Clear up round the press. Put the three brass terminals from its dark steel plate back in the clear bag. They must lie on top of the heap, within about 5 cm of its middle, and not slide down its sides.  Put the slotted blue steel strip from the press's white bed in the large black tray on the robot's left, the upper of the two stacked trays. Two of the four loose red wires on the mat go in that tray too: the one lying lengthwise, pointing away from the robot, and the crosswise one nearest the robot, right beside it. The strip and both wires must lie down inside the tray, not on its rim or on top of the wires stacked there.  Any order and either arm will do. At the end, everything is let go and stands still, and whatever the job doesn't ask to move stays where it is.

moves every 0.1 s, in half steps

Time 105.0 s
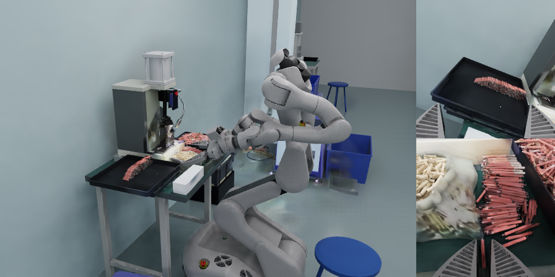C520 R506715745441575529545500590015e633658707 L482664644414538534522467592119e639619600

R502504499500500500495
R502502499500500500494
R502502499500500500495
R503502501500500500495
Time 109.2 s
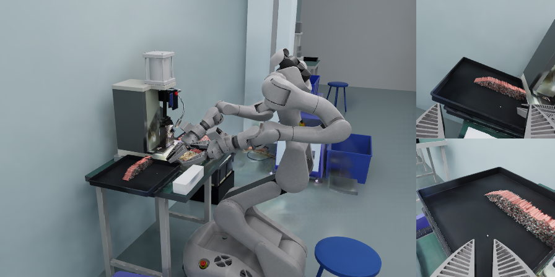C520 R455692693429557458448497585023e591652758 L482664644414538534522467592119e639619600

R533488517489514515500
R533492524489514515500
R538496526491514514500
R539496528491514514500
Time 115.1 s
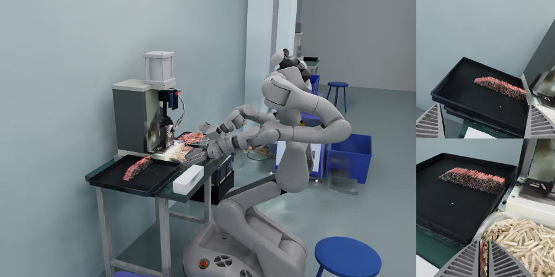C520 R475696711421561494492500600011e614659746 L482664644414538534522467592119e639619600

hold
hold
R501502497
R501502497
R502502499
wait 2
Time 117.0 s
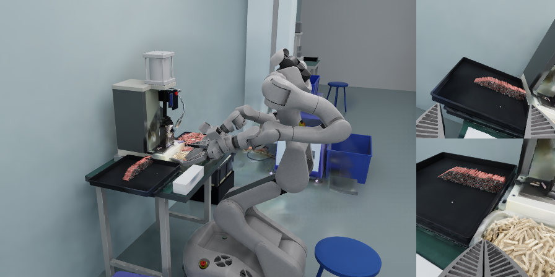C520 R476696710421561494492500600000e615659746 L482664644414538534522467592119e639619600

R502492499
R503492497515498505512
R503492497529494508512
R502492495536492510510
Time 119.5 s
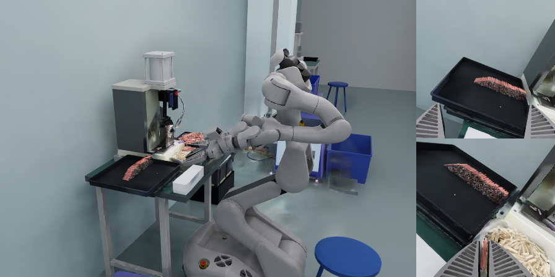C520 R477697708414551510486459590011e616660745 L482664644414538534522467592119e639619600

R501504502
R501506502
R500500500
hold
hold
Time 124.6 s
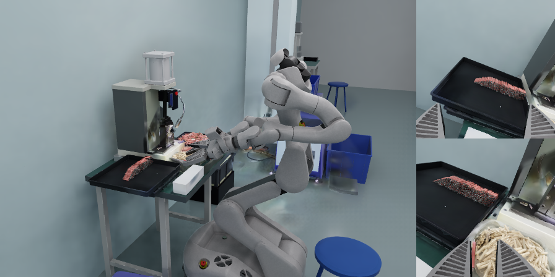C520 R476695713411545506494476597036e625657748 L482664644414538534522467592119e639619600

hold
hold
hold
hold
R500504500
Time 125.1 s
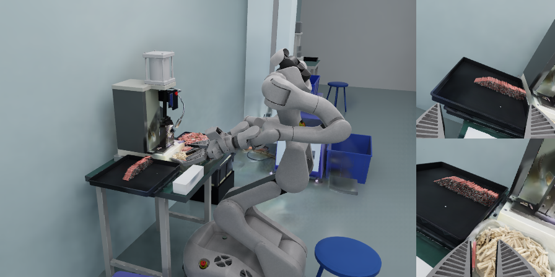C520 R476695712411545505494477597036e625657748 L482664644414538534522467592119e639619600

R500506500
R500506500
hold
R500502500
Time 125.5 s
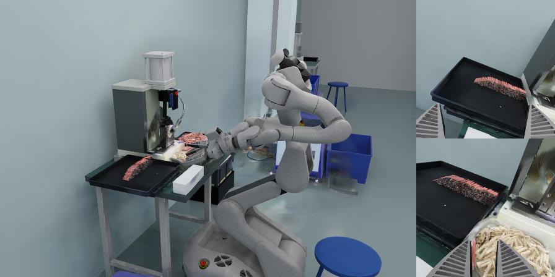C520 R476696713411545505494477597036e625657749 L482664644414538534522467592119e639619600

R501502497
R502504499
R500500500
hold
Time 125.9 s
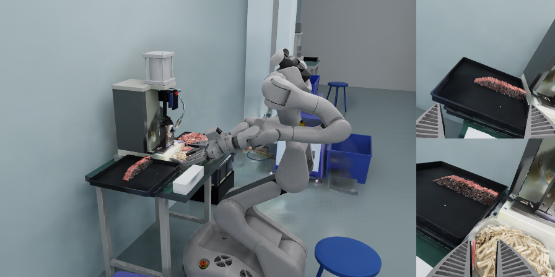C520 R476696713411545505494477597036e625657749 L482664644414538534522467592119e639619600

hold
hold
hold
R500502500
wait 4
R500502500500500500495
R500502500500500500495
R501502502500500500491
R500502504500502500491
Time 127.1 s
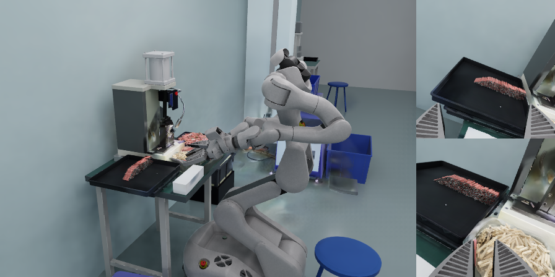C520 R476696712411545505494477597026e625657749 L482664644414538534522467592119e639619600

R499500503500502500491
R501500502500500500491
R501500502500500500491
R500500500500500500492
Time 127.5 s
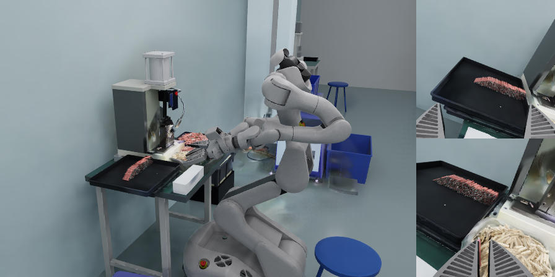C520 R476696713411545505494477597012e625657749 L482664644414538534522467592119e639619600

R500500500498500501494
R500502500500500500495
R503502501500500500495
hold
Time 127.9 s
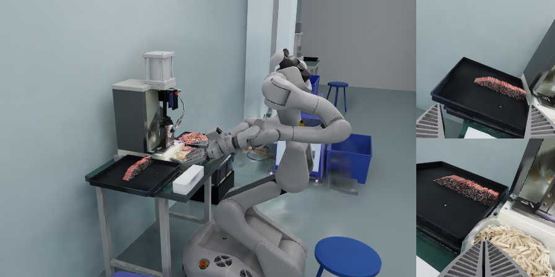C520 R476696713411545505494477597000e625657749 L482664644414538534522467592119e639619600

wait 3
R500498500
R500494500
R500488500
R500484500
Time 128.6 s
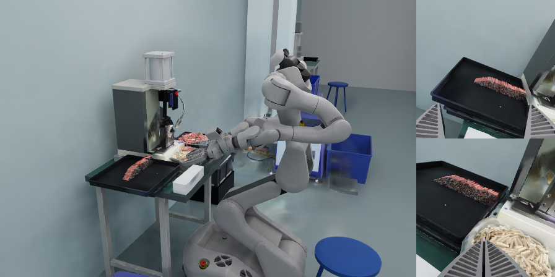C520 R476695713411545505494476597000e625657749 L482664644414538534522467592119e639619600

R498488501
R498492501
R498494501
R497494499
R497496499
R497496499
R498494501
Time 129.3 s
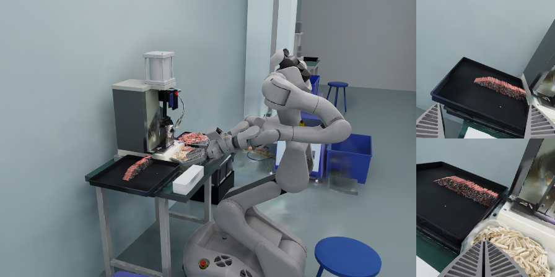C520 R476695713411545505494477597000e625657749 L482664644414538534522467592119e639619600

R498496501
hold
hold
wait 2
R493486494499498498500
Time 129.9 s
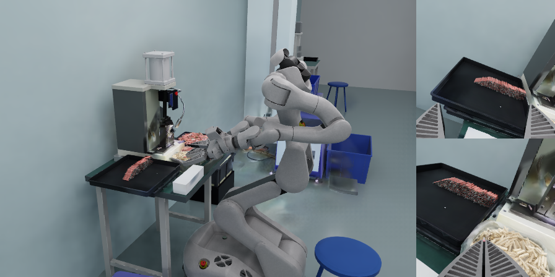C520 R476694713411545505494477597000e623657749 L482664644414538534522467592119e639619600

R487472490498494494500
R462470468494482490500
R440482446491470482500
R422490443492464480500
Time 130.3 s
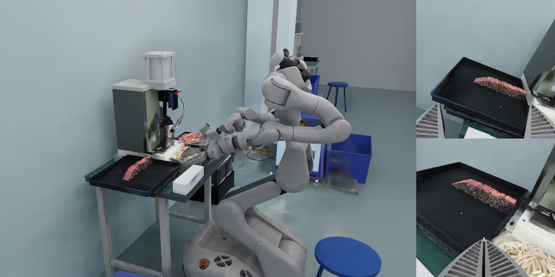C520 R469692704417555488476485596000e609657751 L482664644414538534522467592119e639619600

R414494439491460478500
R415502447490462480500
R419508452491464482500
R437522465494474485500
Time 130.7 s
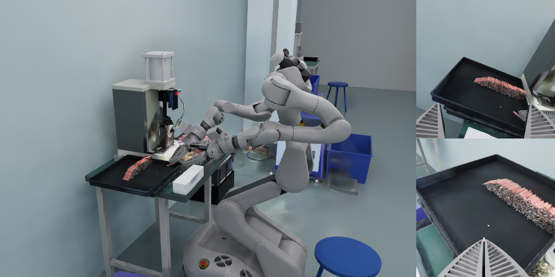C520 R455696692434565463450498587000e584651756 L482664644414538534522467592119e639619600

R449524479496482491500
R471532488499490496500
R482532498
R496528495
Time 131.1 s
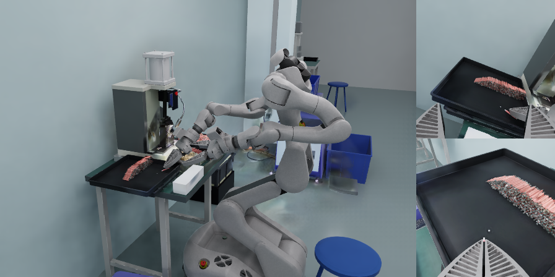C520 R449702690438567459445500584000e577648756 L482664644414538534522467592119e639619600

R500518496
R505512496
R505508496
R505506496
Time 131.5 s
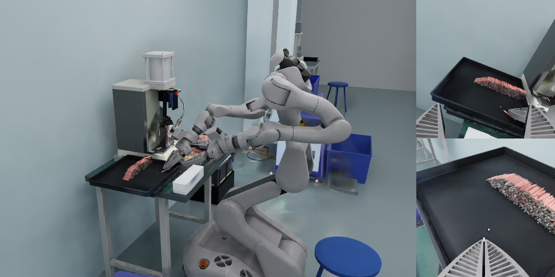C520 R449703690437566459445500584000e577648756 L482664644414538534522467592119e639619600

R505506496
R505506496
R505504496
R504502499
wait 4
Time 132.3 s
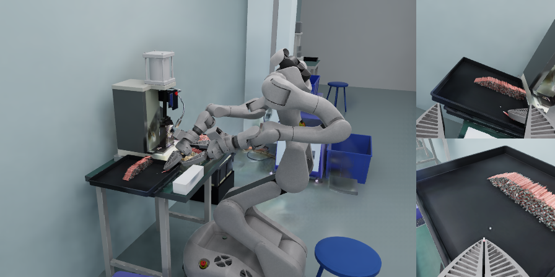C520 R450704689438567459445500583000e577648756 L482664644414538534522467592119e639619600

R500500500500500500517
R500498500500500500517
R503476503499504498512
R507456506499510498500
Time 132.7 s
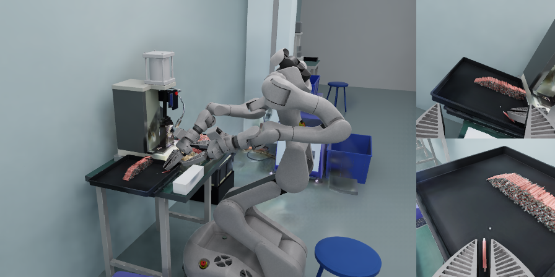C520 R450701690437567460447500585016e578649756 L482664644414538534522467592119e639619600

R520434524500518500500
R542428537497522499500
R568456559499522498540
R586486578499522498540
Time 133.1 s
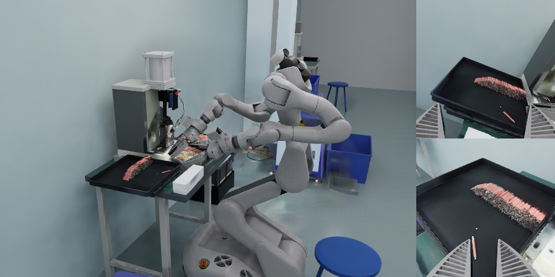C520 R458688701431566470461501592043e585652754 L482664644414538534522467592119e639619600

R595504589499522496528e598510537
R596510591500522494511e601498549
R588504603503524497505
R588504599501524497500
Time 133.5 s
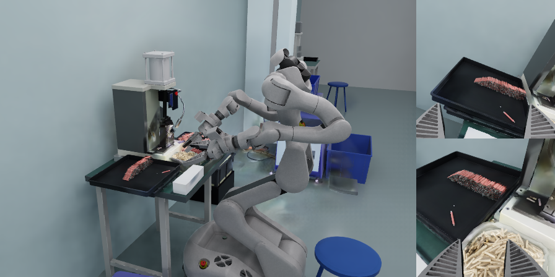C520 R476686721428567482477501597062e605652761 L482664644414538534522467592119e639619600

R594512592499524496500e619472541
R595518589499524496500e626456543
R594530597501524487500
R596544587502524478500
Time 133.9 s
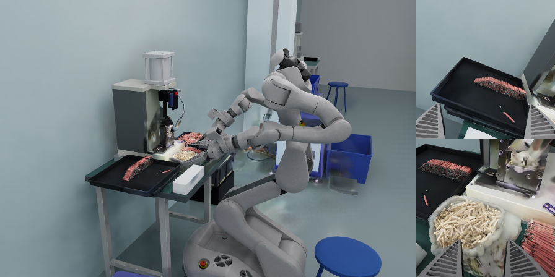C520 R493689741430571494494502600062e625647767 L482664644414538534522467592119e639619600

R585548585503524475500
R580552578501524474500e529470525
R556558566501520480500e526468528
R535564557503516486500
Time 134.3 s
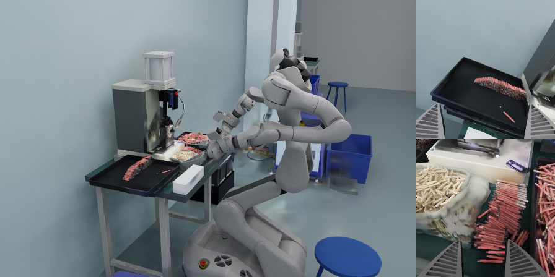C520 R507700754441581504509502600062e631643770 L482664644414538534522467592119e639619600

R518560529503508492500
R504550516
R499532503
R498520501
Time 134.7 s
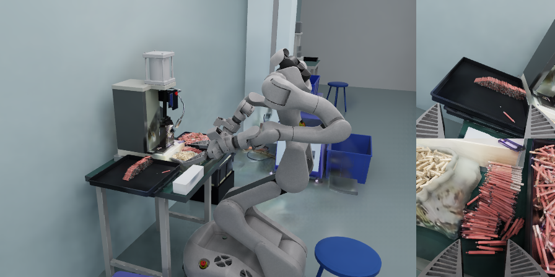C520 R508709757443582507511500599062e633643768 L482664644414538534522467592119e639619600

R498510501
R496502501
R497500503
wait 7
R498504501
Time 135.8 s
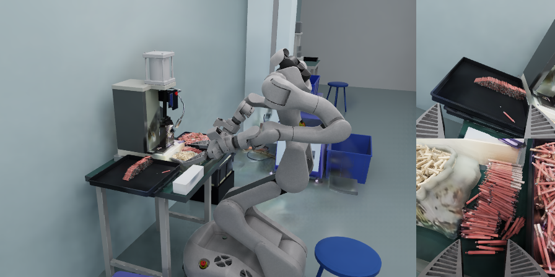C520 R508709757443582507512500599062e633644768 L482664644414538534522467592119e639619600

R497508499
R499512498
R499510498
R499510498
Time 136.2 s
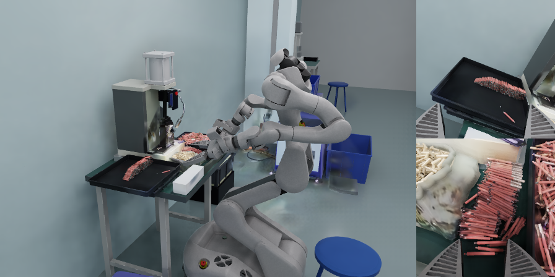C520 R507711758443582507512500599062e633644767 L482664644414538534522467592119e639619600

R499510496
R501512497
R501510497
R503512497
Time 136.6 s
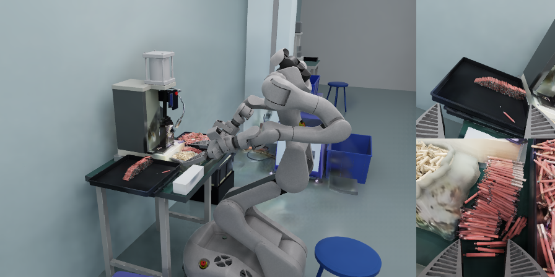C520 R507713758443582507512500599062e632644767 L482664644414538534522467592119e639619600

R503514497
R503510497
R503508497
R505506496
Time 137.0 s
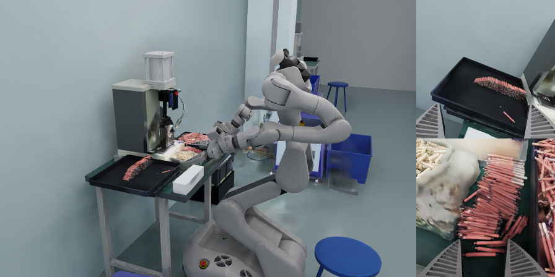C520 R507714758443582507512500599062e633644767 L482664644414538534522467592119e639619600

R505506496
R507508495
R507508495
R507508495
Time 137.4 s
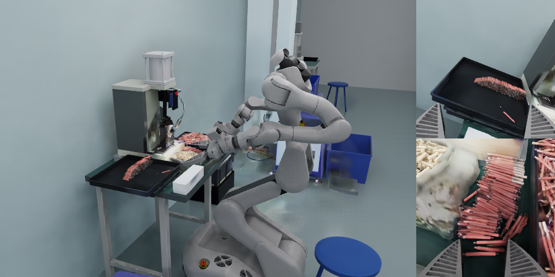C520 R507714758442581507512500599062e633644767 L482664644414538534522467592119e639619600

R507508495
R507510497e505506490
R500500500
R500500500500500500500
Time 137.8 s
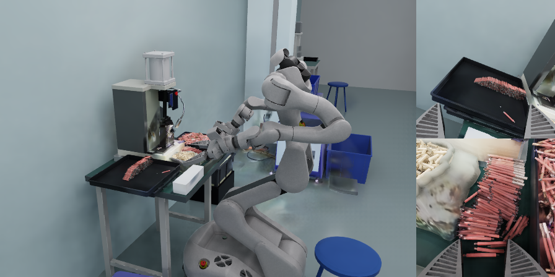C520 R506714758442581507512500599062e633644767 L482664644414538534522467592119e639619600

hold
R504502499
R504502499
R504502499
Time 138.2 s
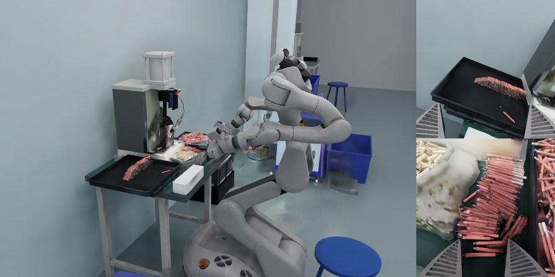C520 R507714758442581507512500599062e633644767 L482664644414538534522467592119e639619600

R504502499
hold
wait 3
R502498499
R502492499
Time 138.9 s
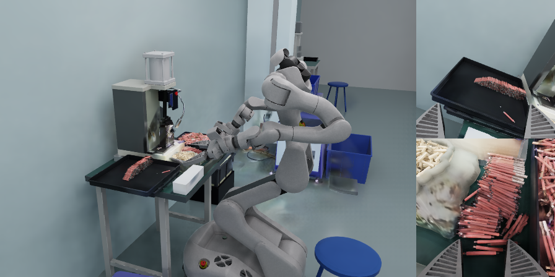C520 R507714757442581507512500599062e634644767 L482664644414538534522467592119e639619600

R500494500
R501500502
R501504502
R503504503
R503504501
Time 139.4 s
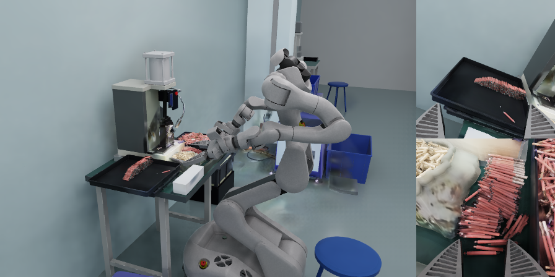C520 R507714757442581507512500599062e634644767 L482664644414538534522467592119e639619600

R503504501
R501504502
R503506501
R503506501
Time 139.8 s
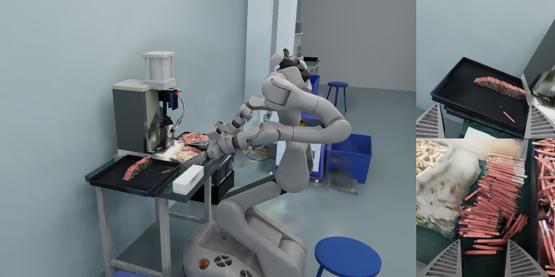C520 R507714757442581507512500599062e634644767 L482664644414538534522467592119e639619600

R504506500
R503506501
R503506501e503506490
R503506501e503508490
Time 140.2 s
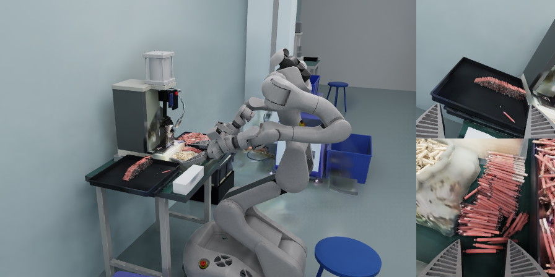C520 R508715757442581507512500599062e635644766 L482664644414538534522467592119e639619600

R504506499
R500500500
hold
hold
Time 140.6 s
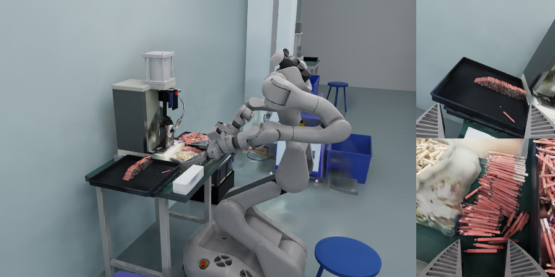C520 R508715757442581507512500599062e635645766 L482664644414538534522467592119e639619600

hold
R501502502
R503502501
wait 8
R501502502500500500495
R501502502500500500495
R503502501500500500493
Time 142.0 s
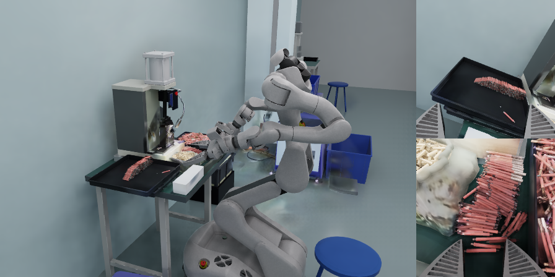C520 R508715758442581507512500599056e635644766 L482664644414538534522467592119e639619600

R503500497500500500493
R503500497500500500493
R501500497500500500493
R502500499500500500493
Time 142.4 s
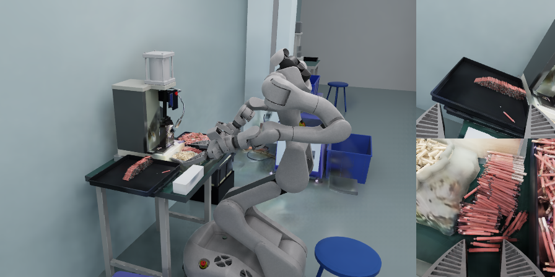C520 R508715758442581507512500599048e635644765 L482664644414538534522467592119e639619600

R502500499500500500493
R502500499500500500495
R500500500500500500495
R500500500500500500507
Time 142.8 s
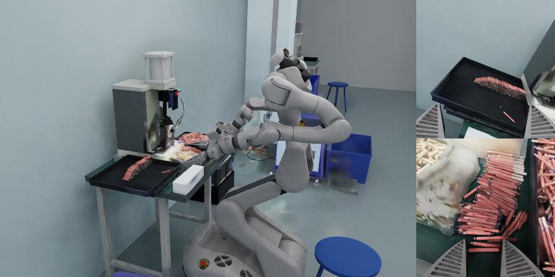C520 R508715757442581507512500599048e635644765 L482664644414538534522467592119e639619600

hold
hold
hold
R501476497500498504509
R503452497500496506500
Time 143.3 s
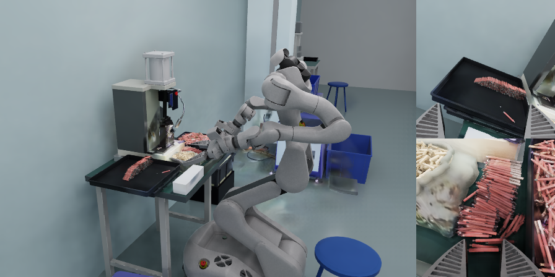C520 R508711758440580507512500599048e636644766 L482664644414538534522467592119e639619600

R494428474500492511500
R484412459500490515500
R459424432500490517500
R438440413500490517500e449542475
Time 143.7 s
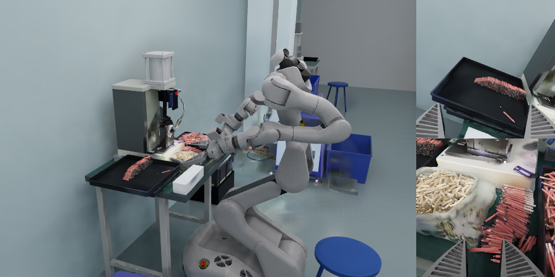C520 R503697747433574503505501600048e635644766 L482664644414538534522467592119e639619600

R414442407501490519500e426556465
R407448405501490519500
R403456405500488515500
R403468407501488513500
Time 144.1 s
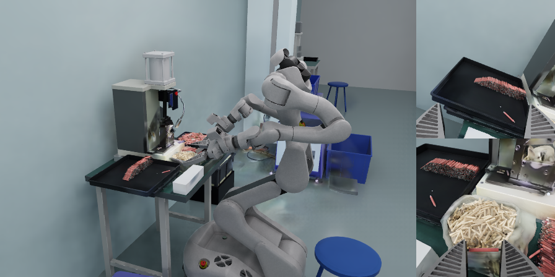C520 R488691726427568496496501600048e619653759 L482664644414538534522467592119e639619600

R400472410501488513500
R403474405498486511500
R406478402498486511500
R407480399500486511500e415512447
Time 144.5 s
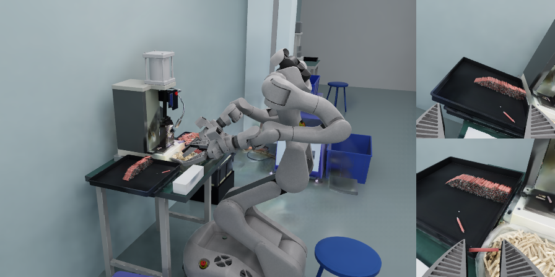C520 R470689706423563489486501599048e602657750 L482664644414538534522467592119e639619600

R407488399500486506500e406506442
R410500396500484500500
R412508401501486497500
R417512408502488495500
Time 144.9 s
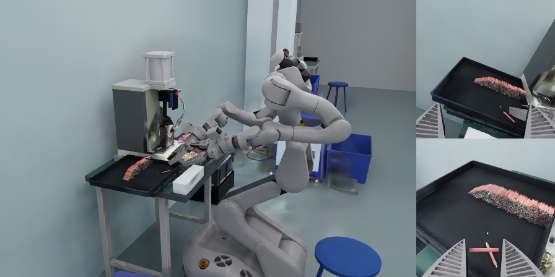C520 R454692686426564482476500597048e584657740 L482664644414538534522467592119e639619600

R432524426502488495500
R445534442502490495500
R467540470
R482536486
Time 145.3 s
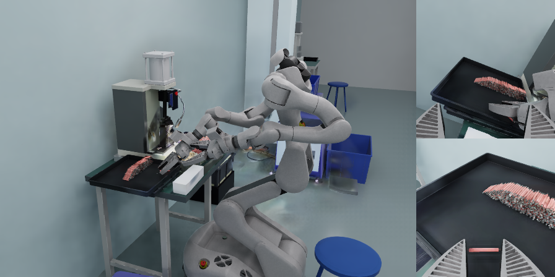C520 R445700676429567479471500596048e574653735 L482664644414538534522467592119e639619600

R493528494
R496518500
R498510501
hold
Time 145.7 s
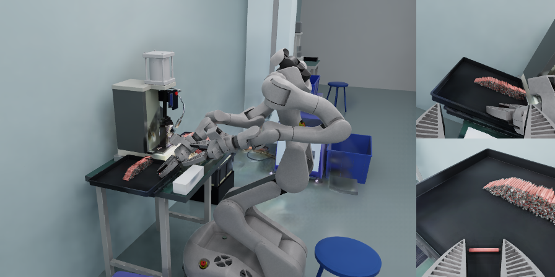C520 R445704676429567479472500596048e574654735 L482664644414538534522467592119e639619600

hold
hold
R499500498501500502514
R499498498501500502513
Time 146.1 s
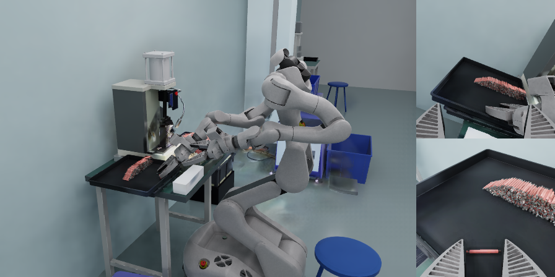C520 R445704676428566479472500596057e574654735 L482664644414538534522467592119e639619600

R504476500500496500507
R507452502
R514430531499492503500
R526420554500486504500
